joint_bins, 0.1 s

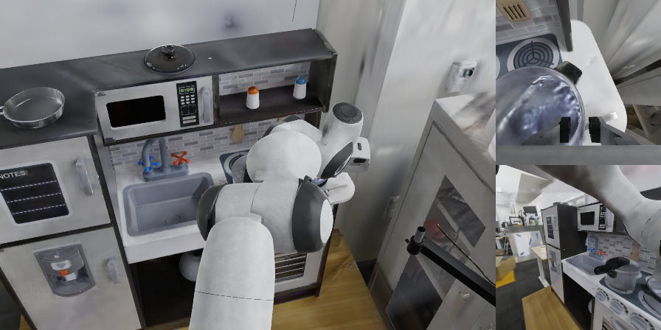R joints -32 56 -18 -72 31 139 8, 568 -558 55, 25 -11 -96, -43 -90 -1, 21. Camera -194 58 991, 65 -32 -69, -42 -91 2

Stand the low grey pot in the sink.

128 128 128 127 128 129 128 50
